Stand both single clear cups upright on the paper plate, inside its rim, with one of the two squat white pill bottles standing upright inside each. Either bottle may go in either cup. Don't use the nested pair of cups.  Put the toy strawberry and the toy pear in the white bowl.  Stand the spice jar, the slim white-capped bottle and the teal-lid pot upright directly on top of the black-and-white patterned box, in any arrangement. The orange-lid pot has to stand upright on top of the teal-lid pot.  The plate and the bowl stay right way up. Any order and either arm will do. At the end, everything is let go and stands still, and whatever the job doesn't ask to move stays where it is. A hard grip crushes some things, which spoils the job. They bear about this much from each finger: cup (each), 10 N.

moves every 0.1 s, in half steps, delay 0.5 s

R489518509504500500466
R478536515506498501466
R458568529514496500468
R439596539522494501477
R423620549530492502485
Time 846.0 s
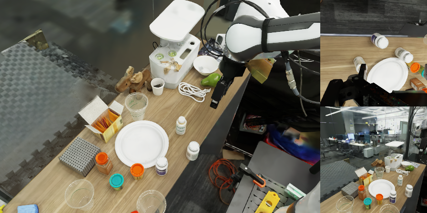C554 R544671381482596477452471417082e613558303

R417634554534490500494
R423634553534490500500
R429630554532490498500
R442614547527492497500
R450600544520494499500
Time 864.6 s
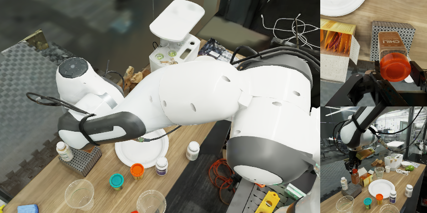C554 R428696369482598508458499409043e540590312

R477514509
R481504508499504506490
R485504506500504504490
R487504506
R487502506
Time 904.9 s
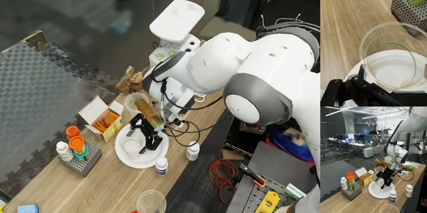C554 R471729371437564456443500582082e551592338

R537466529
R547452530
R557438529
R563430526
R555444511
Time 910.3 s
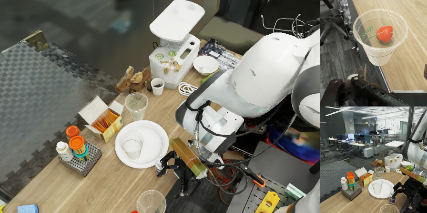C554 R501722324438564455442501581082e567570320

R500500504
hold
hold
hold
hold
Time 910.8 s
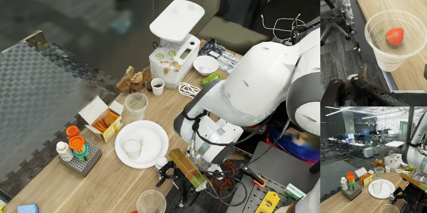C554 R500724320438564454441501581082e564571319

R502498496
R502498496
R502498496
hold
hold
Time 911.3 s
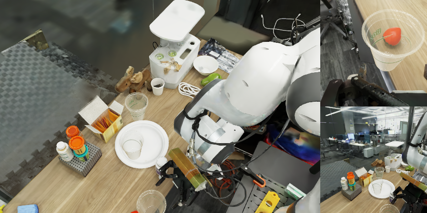C554 R500724321437564456443500582082e564571319

hold
hold
hold
R485510494
R468522486
R453536476
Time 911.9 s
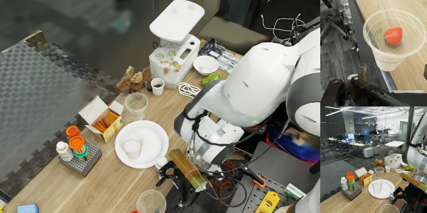C554 R500725320438564456442500582082e563571319

R443552471
R443560473
R447564475
R456556484
R465548490
R474536499
R481524504
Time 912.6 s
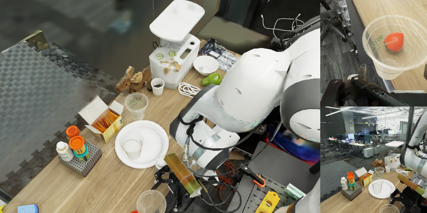C554 R493728315437564456443500582082e559574319

R496512503
R508502503
R510490501
R512480500
R510460501
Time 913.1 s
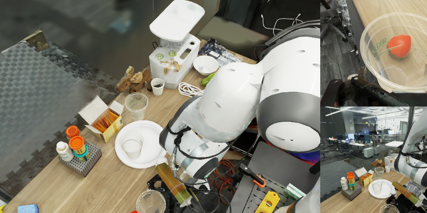C554 R489734313437564456443500582082e553579319

R506444503
R504434500
R504430499
R504428497
R502426496
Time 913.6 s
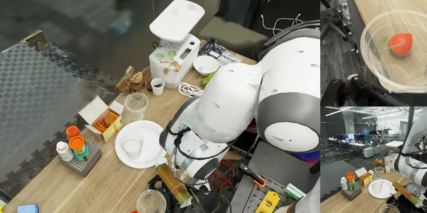C554 R490733312438565456443500582082e554578318

R502444496
R503462494
R507480493
R507492493
R507496493
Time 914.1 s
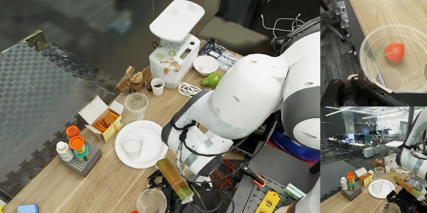C554 R490723314436564457443498582082e561572316

R505496495
R502496496
R500494498
R500496500
hold
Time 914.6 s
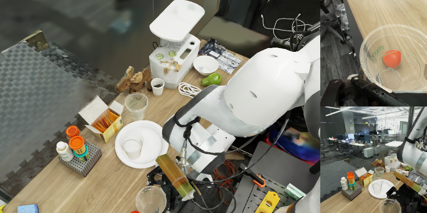C554 R490719313436564457443498582082e565569314

hold
hold
hold
hold
hold
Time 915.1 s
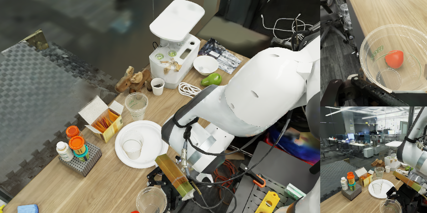C554 R490718313437564456442500582082e566568313

hold
R505476505
R513452508
R528416534
R539388555500504502500
R548392601500510504500
R554406632500514504500
R555440654500516504500
R549470659496518503500
R540492660493516505500
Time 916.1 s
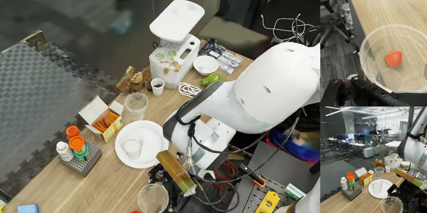C554 R493711316439565455441501581082e573565313

R530504663494516503500
R513518671494514503500
R498528675494514501500
R459548666492512501500
R426564658492512501500
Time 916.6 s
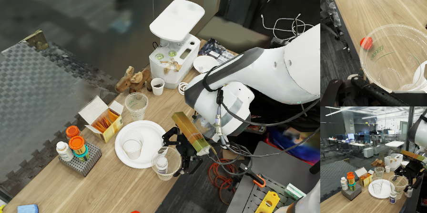C554 R504699348433566465452498588082e586561315

R395584632494508499500
R375598611494508501500
R385610582494506501500
R402616562494504503500
R434604542496502503500
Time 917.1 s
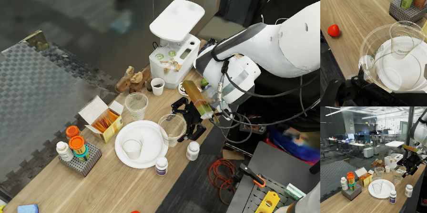C554 R505700375429565472461498592082e581566324

R458590529
R473560521
R480536516499500506500
R480518514501500508500
R483510510501500508500
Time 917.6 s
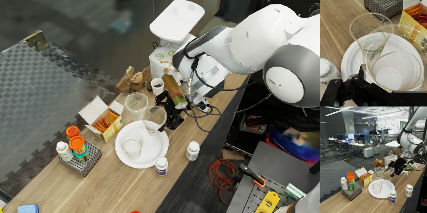C554 R489715389430566474465500594082e566578336

R483510508501500508500
R485512506501498508500
R487512504499498506500
R492512503
R496508503
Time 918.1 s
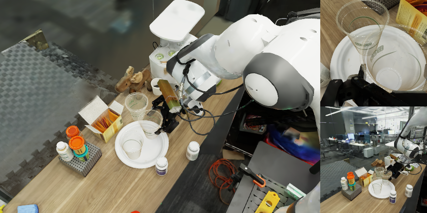C554 R488721391430566474466501594082e561584340

R498504502
hold
R500496500
R502496498
R502496498
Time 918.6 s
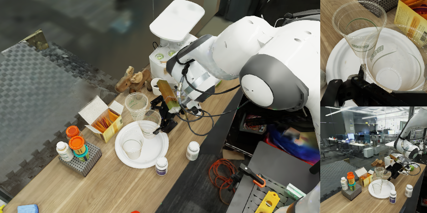C554 R486722392428564474466500594082e560586341

R502496498
R502496498
R502496498
R502496498
R502496498
R502496498
R502496498
R502496498
R504496499
R504498497
R504500497
R502500496
R502500496
hold
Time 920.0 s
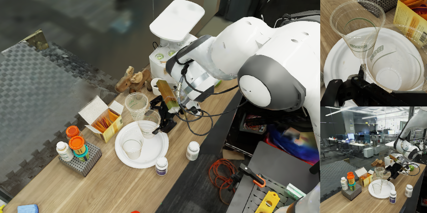C554 R485722392428564474466500594082e559587341

hold
hold
hold
hold
R499512506500510500500
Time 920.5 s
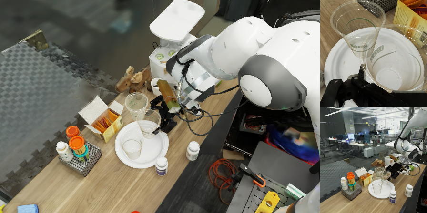C554 R486722392427564474467501595082e559587341

R498522514500520500500
R498534514500518500500
R499546512502512498500
R499554508504506497500
R499560508506504497500
R497562508506502499500
R495560509506502499500
R500544514506502499500
R503530521506502501500
R513512526506502501500
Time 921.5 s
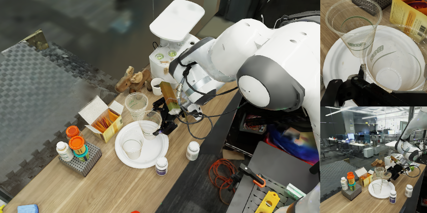C554 R487727392426563478473503596082e558588342

R523500529508502501500
R537484529506500501500
R545466526506500501500
R556450521
R561438516
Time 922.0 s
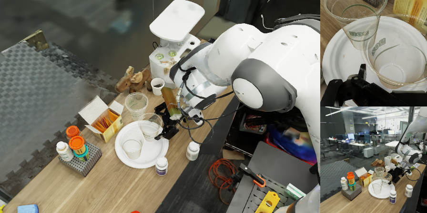C554 R489731391426564478474503596082e558590343

R545452508
R528468500
R511486493
R503498490
R501504494
